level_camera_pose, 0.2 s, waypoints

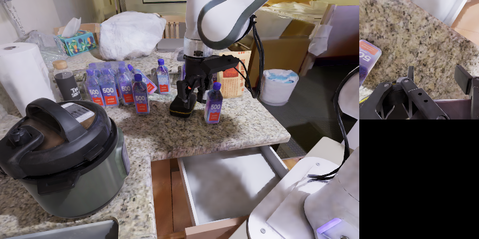R 48 372 570, -4 100 -7, -76 -8 -65, 60. Camera 522, 0 62 79, 100 0 0
R512593392496600493424492435060

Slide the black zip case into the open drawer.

R509590407494600505418498443060
